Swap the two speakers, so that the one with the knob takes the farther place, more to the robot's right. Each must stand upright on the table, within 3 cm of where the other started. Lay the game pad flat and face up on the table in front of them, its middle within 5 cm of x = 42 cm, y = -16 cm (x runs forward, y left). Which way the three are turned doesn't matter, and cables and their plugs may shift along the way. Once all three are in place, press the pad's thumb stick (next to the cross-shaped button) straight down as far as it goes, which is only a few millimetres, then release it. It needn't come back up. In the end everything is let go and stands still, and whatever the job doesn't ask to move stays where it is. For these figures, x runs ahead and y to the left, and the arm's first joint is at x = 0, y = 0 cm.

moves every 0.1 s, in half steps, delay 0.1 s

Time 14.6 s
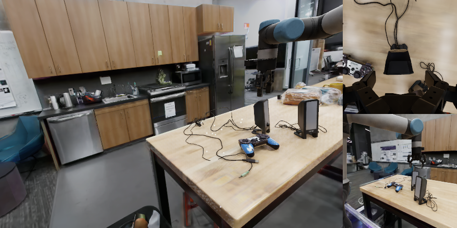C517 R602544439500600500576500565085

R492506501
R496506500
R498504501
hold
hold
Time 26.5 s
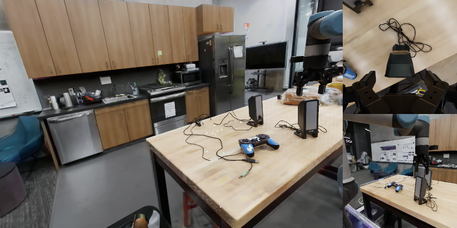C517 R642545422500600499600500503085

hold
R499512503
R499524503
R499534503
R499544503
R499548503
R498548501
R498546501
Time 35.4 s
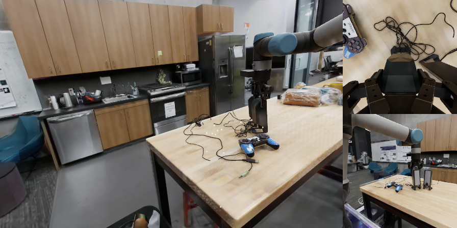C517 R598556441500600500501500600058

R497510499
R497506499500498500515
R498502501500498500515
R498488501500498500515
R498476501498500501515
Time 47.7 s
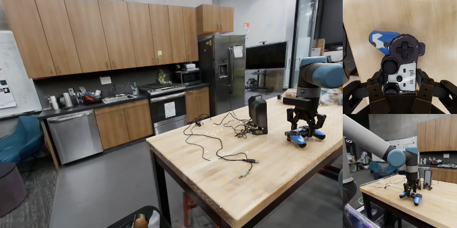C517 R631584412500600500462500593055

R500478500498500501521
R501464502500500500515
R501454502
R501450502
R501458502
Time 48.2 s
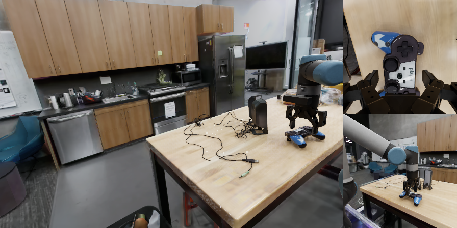C517 R631581412500600500462500593075

R497466497500500500460
R495474493500500500460
R492478490500500500460
R491482489500500500460
R488482487502500499471
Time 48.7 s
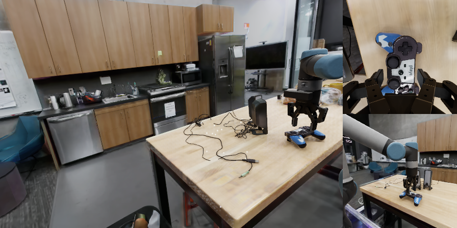C517 R631576411500600499462501593052

R488484487502500499486
R488486487502500499495
R491490489
R491490489
R491492489
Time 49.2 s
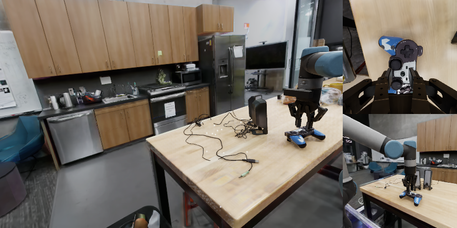C517 R630575410500600500462500593030

R492492490
R492494490
R493494492
R494494491
R494494491
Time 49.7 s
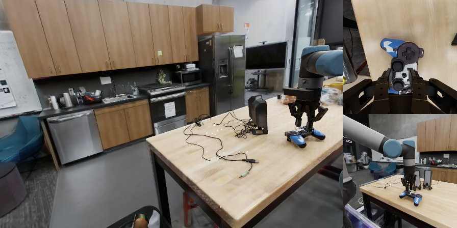C517 R629574409500600500462500593030

R494494491
R493494492
R493494492
R493494492
R495496493
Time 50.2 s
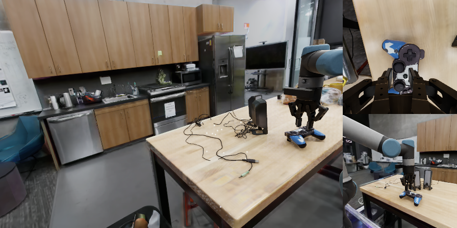C517 R628573408500600500462500593030

R495496493500500500470
R496496495500500500470
R497494497500500500470
R497494497
R497494499500500500486
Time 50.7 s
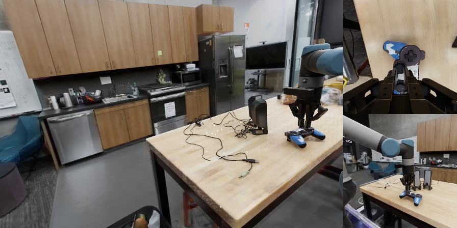C517 R628573407500600500462500593008

R497496499
R497496499
R498496501
R498496501
R498496501
R498496501
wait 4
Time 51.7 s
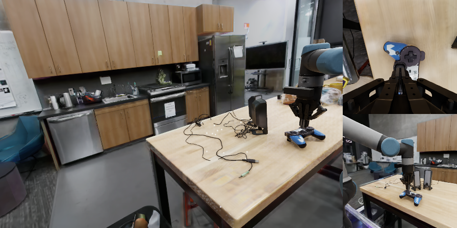C517 R628572407500600500462500593001

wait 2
R500504500
R500508500
R502512499
R502514499
R501516497
R501516497
R501516497
R501516497
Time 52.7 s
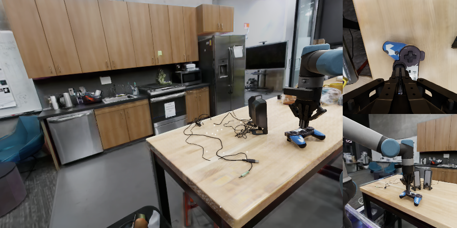C517 R628573407500600501462499593001

R501514497
R501514497
R501514497
R501514497
R501514497
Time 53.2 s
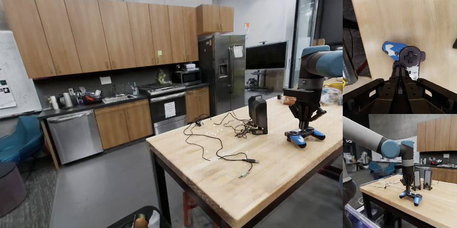C517 R628574407500600501462499593001

R501514497
R501514497
R501514497
R501514497
R501514497
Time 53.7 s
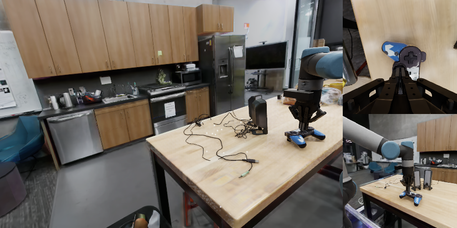C517 R628575407500600501462499593001

R501512497
R501510497
R501508497
R501508497
R501506497
R501506497
R500506496
R500506496
R500506496
R500506496
R500506496
R500506496
R500506496
R500494496
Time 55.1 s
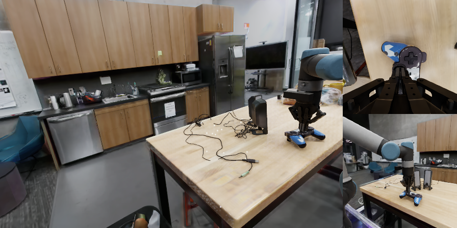C517 R628576407500600501462499593001

R500482496
R500480496
R501470497498500501540
R502462499500500500540
R501454502500500500540
R501450502500500500540
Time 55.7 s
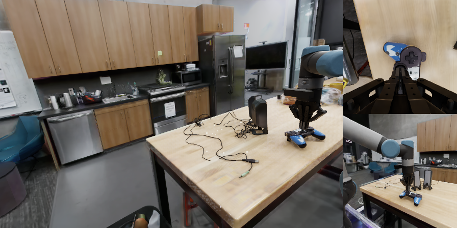C517 R627573407500600500462500593009

R501446502500500500540
R501446502500500500540
R501444502500500500540
R501444502502500499540
R501454502502500499529
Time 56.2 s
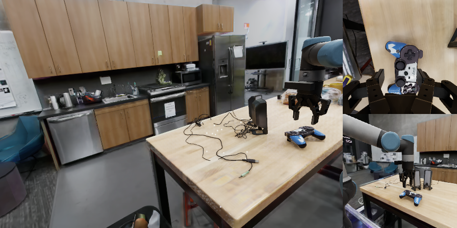C517 R628566407500600499462501593064

R500466500502500499513
R500478500
R500486500
R500490500
R501492502
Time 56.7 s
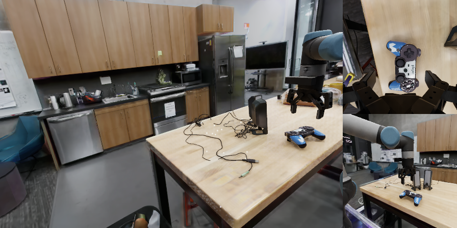C517 R628562407500600500462500593085

R501494502
R501496502
hold
hold
hold
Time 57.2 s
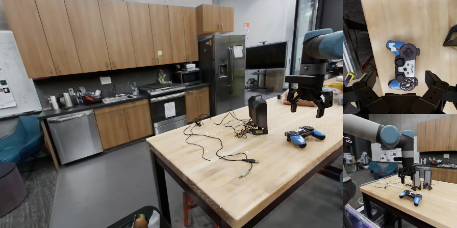C517 R628561407500600500462500593085

hold
hold
hold
hold
hold
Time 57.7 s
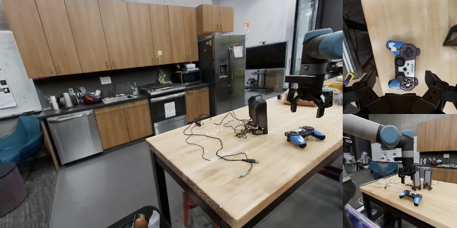C517 R628561407500600500462500593085

hold
hold
hold
hold
hold
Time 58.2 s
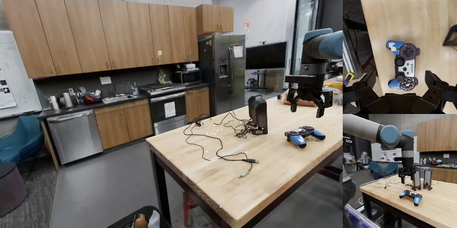C517 R628561407500600500462500593085

done
